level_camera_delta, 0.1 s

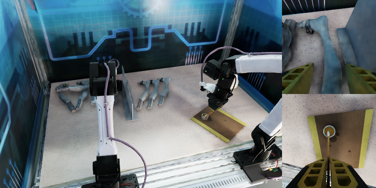R 343 654 760, -5 100 7, 80 0 60, 3. L -153 719 1016, 3 68 73, 100 -6 1, 53. Camera 751, 0 60 80, 100 -1 0

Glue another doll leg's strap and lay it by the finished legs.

R499502502498500499497 L503519498496501500501
